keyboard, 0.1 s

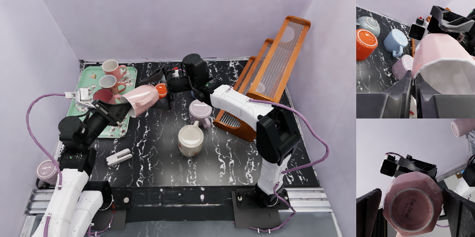R -110 566 433, -98 22 0, 20 88 -43, 86. L -180 575 392, 51 -5 86, 58 -71 -39, 5. Camera 852, -1 86 51, 100 1 0

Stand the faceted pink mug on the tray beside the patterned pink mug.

R> d15 s3 k1 q1 l1 z2 L> f2 w1 k1 x5
